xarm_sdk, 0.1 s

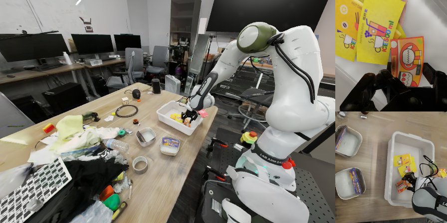R 463 -222 17, 12 8 -99, -82 -56 -15, 57. Camera 276 507 657, 37 -72 -59, -87 -48 3
arm.set_servo_cartesian([462.6, -222.3, 16.6, -171.6, -0.1, -55.7])
arm.set_gripper_position(584)

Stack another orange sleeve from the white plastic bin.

arm.set_servo_cartesian([461.5, -222.2, 33.0, -171.7, -0.1, -59.4])
arm.set_gripper_position(463)
